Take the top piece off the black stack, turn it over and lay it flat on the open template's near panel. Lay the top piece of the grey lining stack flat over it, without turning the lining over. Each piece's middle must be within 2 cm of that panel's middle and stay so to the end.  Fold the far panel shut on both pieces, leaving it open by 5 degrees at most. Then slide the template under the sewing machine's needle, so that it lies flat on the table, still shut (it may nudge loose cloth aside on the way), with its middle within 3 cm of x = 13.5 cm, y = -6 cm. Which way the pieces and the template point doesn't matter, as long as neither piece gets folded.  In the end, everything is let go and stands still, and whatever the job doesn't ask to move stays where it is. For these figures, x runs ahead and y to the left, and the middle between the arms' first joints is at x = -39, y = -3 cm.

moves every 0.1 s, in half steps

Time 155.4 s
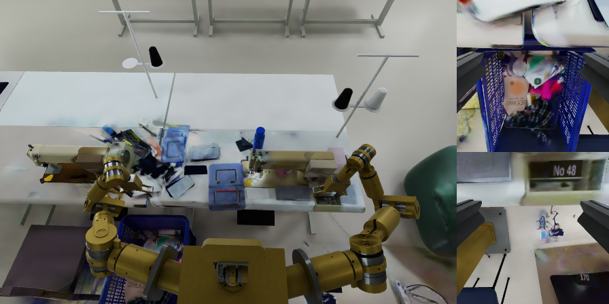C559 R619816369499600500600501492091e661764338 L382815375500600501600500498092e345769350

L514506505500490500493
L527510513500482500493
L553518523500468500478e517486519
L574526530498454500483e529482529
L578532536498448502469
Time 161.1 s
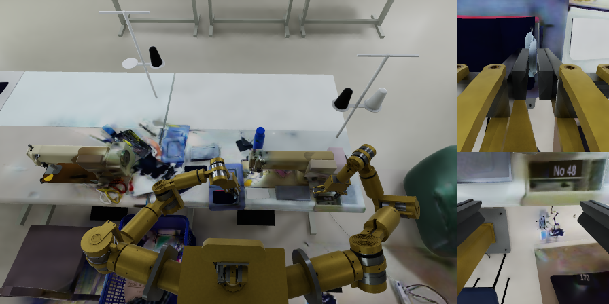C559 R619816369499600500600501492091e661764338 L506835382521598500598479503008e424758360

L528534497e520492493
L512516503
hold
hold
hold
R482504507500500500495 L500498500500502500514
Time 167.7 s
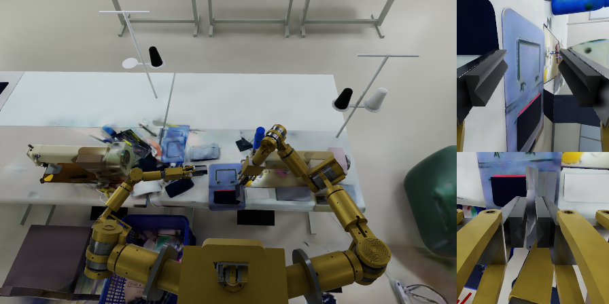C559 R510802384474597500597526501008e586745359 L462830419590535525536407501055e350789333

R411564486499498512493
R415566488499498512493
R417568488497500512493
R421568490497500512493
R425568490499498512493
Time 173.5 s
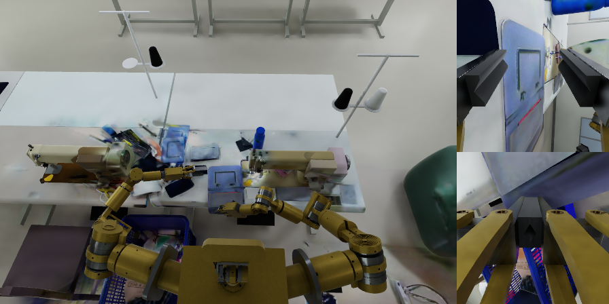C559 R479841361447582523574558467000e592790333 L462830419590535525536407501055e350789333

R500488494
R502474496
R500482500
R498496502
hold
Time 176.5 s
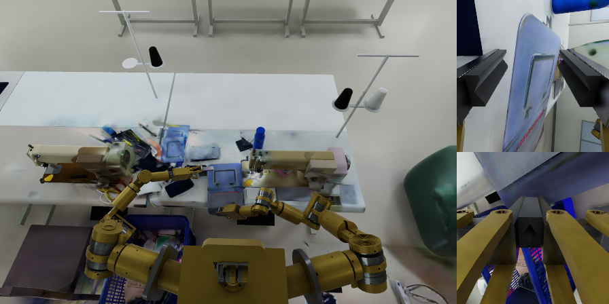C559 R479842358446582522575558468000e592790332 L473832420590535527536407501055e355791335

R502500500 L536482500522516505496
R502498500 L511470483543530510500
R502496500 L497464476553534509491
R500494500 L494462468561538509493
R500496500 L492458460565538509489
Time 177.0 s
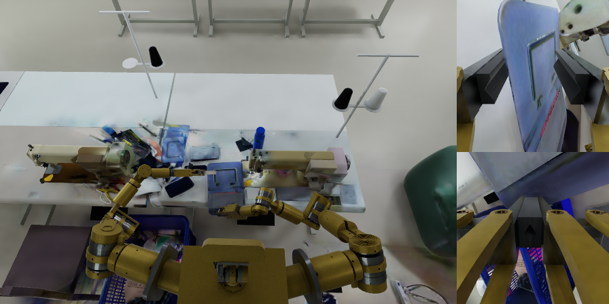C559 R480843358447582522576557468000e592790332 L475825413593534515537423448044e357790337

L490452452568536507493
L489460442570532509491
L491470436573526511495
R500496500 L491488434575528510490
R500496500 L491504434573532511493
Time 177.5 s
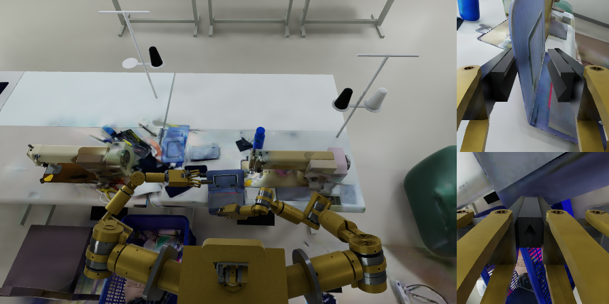C559 R480842358447582522576557468000e592790332 L473816397594533510517483403029e350791330

R500492500 L495510448567528509500
R500488500 L498512458562526507500
R498492500 L499508476532514504500
L500502494
hold
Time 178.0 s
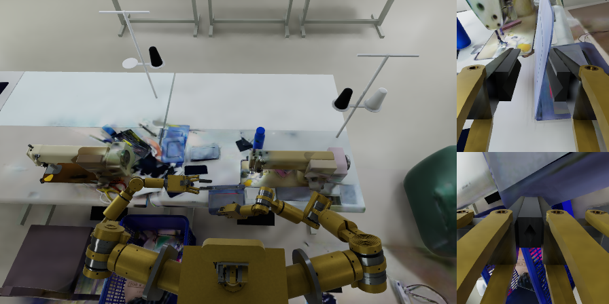C559 R480841358447582522576557468000e592790333 L472818391593535509503518402027e349793325

hold
hold
hold
hold
R508484490 L505498482516502499485
R515466479 L512496465532506498485
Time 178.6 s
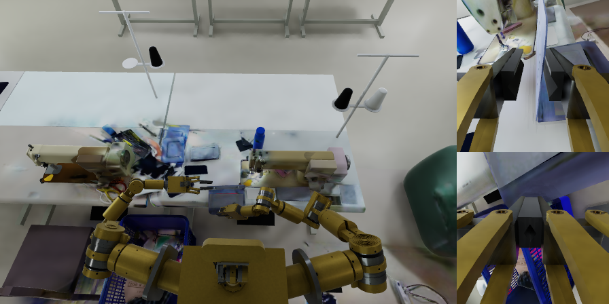C559 R481838356448582521576557467000e593789333 L473818389594533511501527404016e348794323

R535462474 L509502472518504499480
R553468473 L502504490502500498489
R563478475 L498494502
R567484477 L500484506
R551490486 L499488522504500500500
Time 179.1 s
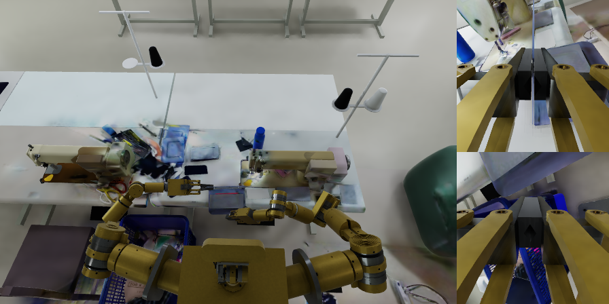C559 R495831349447582522576557468000e601790335 L474816387594532512501532405002e348795320

R534494492 L498494536508500502500
R516498495e521486517 L498500548514500501499
R504502500e515482519 L499504556522502499499
R502500506 L501508558526500499499
L503512560530498499499
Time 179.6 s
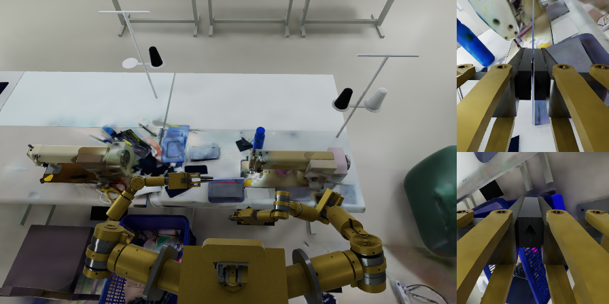C559 R498830349447582522575557468000e605788338 L473818401594530517500551414002e353796324

L510516544532490500499
Re509486514 L515520529530480501499
Re509484518 L516524505520486501499
R502500504 L514526495510490502499
L508516504512496501514
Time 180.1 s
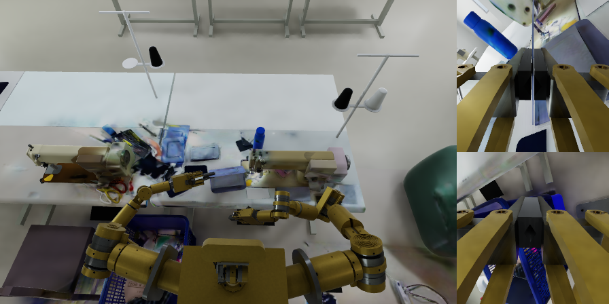C559 R498830349447582522576557468000e605786340 L476822408590525535509569428003e356801317

L506510504512500501514
Re509480520 L496516494499506518529
Re509478522 L489528475488516537520
R502500504 L493530474506522534517
L503534478517522523507
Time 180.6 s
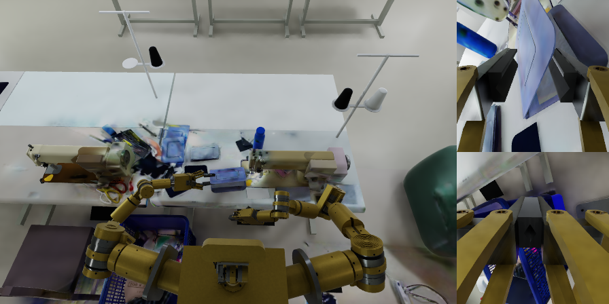C559 R498830349447582522576557468000e606784342 L475829403587542525486570430036e354796324

L499534474513520517500
Re509480518 L489524479515518513500
Re509478520 L475514487508514510500
R502498504 L467508490502512506500
L462504502486500501500
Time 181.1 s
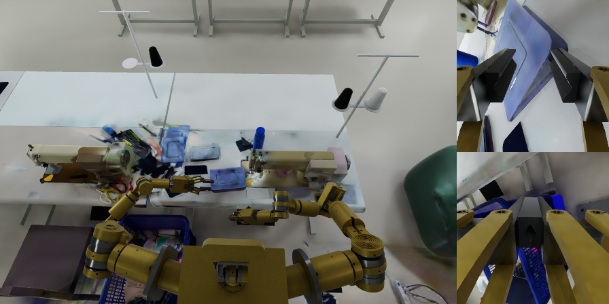C559 R498830349447582522576557468000e607781344 L471834397586549515470572437037e352793327

L461504512466488496500
L473506521447474489500
Re507478518 L487508531431464483500e521506515
Re507476520 L495516528427464483506e529508517
R502500506 L499516530427464481506
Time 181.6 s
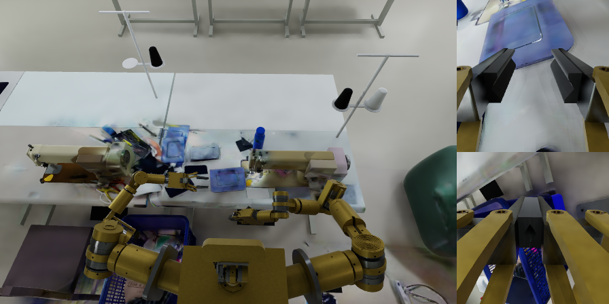C559 R498830349447582522576557468000e607779346 L465838403588546511499524403040e354793331

L499516522445472487506
L499516518462480492500
L500508508482490495500
Re505486512 L500502504
Re504486510
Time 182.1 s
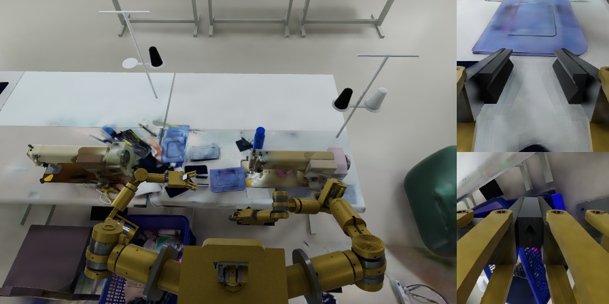C559 R498830348447582522575557468000e608778347 L465841406589544511512500401044e357793333

hold
hold
hold
L510500502
L522500501
L534500502
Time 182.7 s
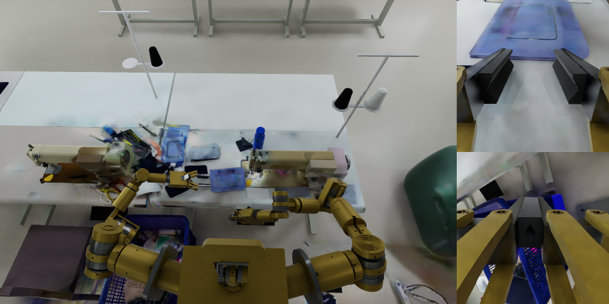C559 R498830349447582522575557468000e608777347 L468841407589544511513499401044e358793333

L544500504
L552498503
L554498501
L556498501
L556498503
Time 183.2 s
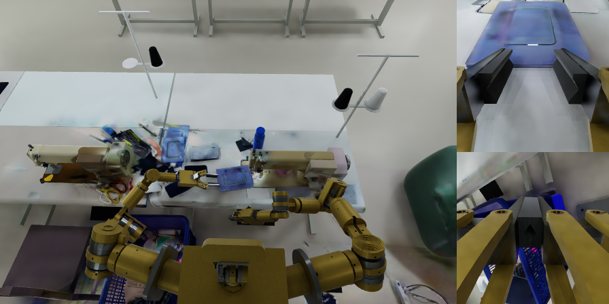C559 R498830349447582522575557468000e608777347 L481840408589543511513500401044e366794336

L548496504
L542496502
L532498500
L522500499
L510500500
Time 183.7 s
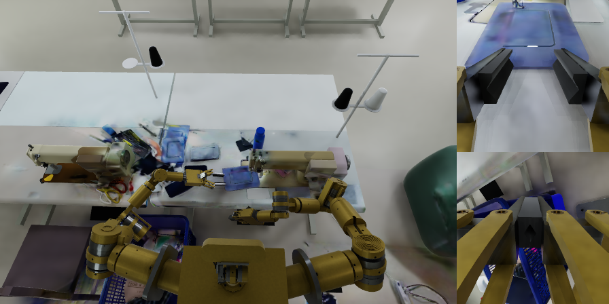C559 R498830349447582522575557468000e608777347 L489840408589543511512500401044e371795338

hold
hold
hold
L484488499
L466478498
L448458497
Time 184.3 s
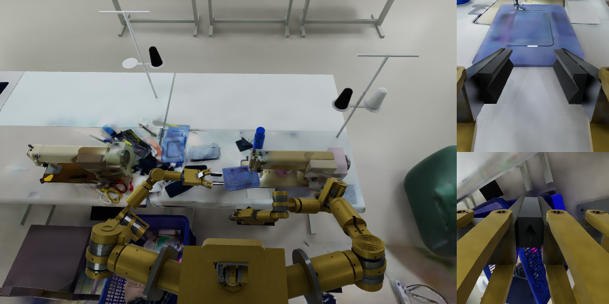C559 R498830349447582522575557468000e608777347 L485836408589543511512499401044e368794338

L438440495
L438436497
L442434499
L458452500
L472470501
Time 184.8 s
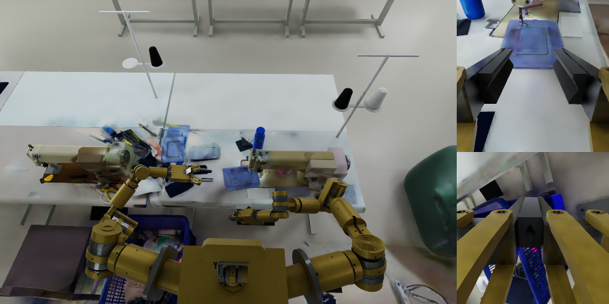C559 R498830349447582522575557468000e608777347 L472822406589544511513499401044e356790337

L486488501
L496498500
hold
hold
hold
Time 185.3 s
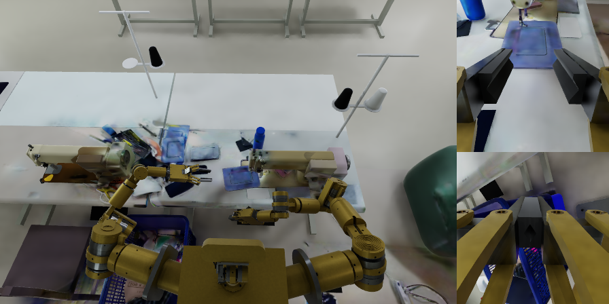C559 R498830349447582522575557468000e608777347 L471821406589544511513500401044e355789337

hold
hold
hold
hold
hold
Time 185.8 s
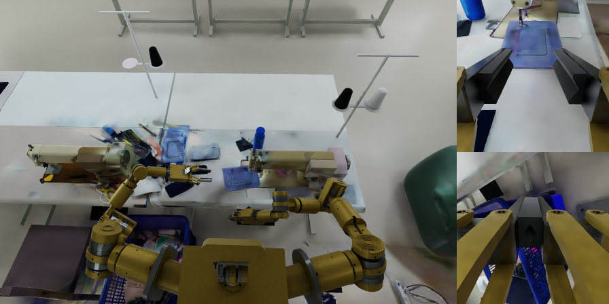C559 R498830349447582522575557468000e608777347 L471821406589544511513500401044e355789337

hold
hold
hold
hold
hold
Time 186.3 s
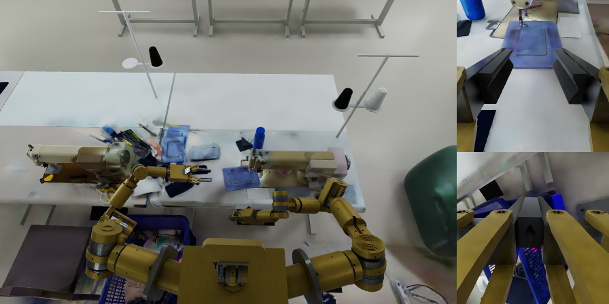C559 R498830349447582522575557468000e608777347 L471821406589544511513500401044e355789337

done
